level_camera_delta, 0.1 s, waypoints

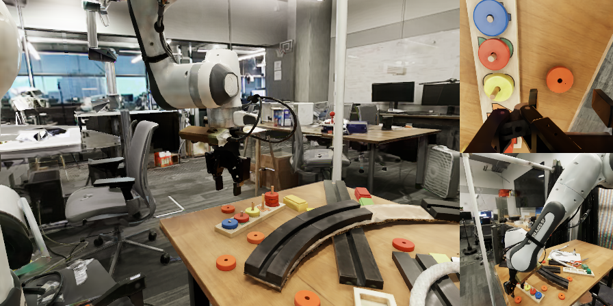R -11 246 693, 0 100 0, -72 0 69, 57. Camera 305, -1 21 98, 100 2 0

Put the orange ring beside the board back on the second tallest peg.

R499517500499500500501
